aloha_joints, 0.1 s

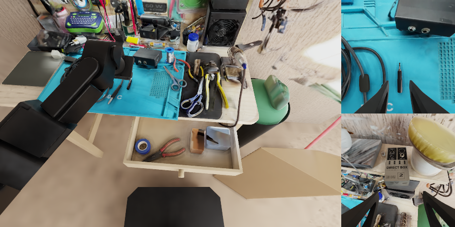R joints -87 33 68 -77 -68 -35 58, 789 -209 387, 82 8 -56, 10 -100 1, 69. L joints 34 -26 -39 96 31 31 -82, 616 184 62, 45 -5 -89, -13 -99 -1, 31. Torso joints 18. Base. Camera 220 24 464, 50 0 -87, 0 -100 0
[0.594, -0.458, -0.687, 1.683, 0.544, 0.535, -1.440, 0.31, -1.517, 0.569, 1.190, -1.350, -1.188, -0.608, 1.015, 0.69, 0.018, 0.000, 0.000, 0.000]

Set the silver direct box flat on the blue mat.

[0.572, -0.459, -0.716, 1.638, 0.589, 0.540, -1.358, 0.32, -1.512, 0.509, 1.190, -1.232, -1.192, -0.542, 0.959, 0.70, 0.018, 0.000, 0.000, 0.000]
